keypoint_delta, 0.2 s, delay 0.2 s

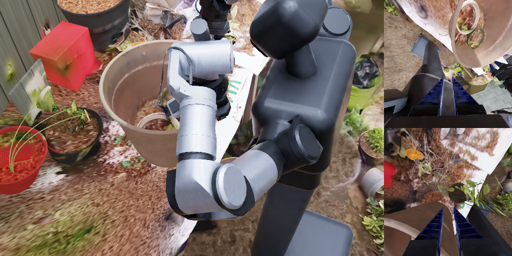R 44 1012 1109, -16 97 20, 99 15 6, 27. L 62 851 700, 13 94 31, -37 -25 90, 23. Camera 1269, 0 80 60, 100 1 0

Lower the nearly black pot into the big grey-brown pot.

R498511499513504510520504480 L500500500502501496498499504
